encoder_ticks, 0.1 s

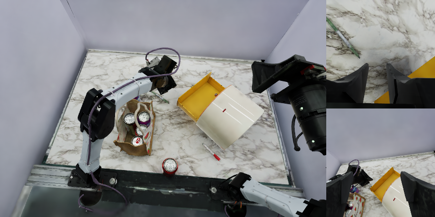R joints 45 56 105 -47 39 14, 218 -235 542, 99 10 2, 10 -96 -28, 90. L joints -34 120 101 -34 -12 -64, 448 3 117, 60 -16 -79, 39 -79 46, 34. Camera -83 5 855, 48 2 -88, 8 -100 2
2564,2681,3247,1513,2496,2213,90,1658,3419,3196,1665,1910,1318,34

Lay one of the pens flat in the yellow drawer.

2564,2681,3247,1513,2496,2213,90,1638,3490,3254,1575,1754,1367,34
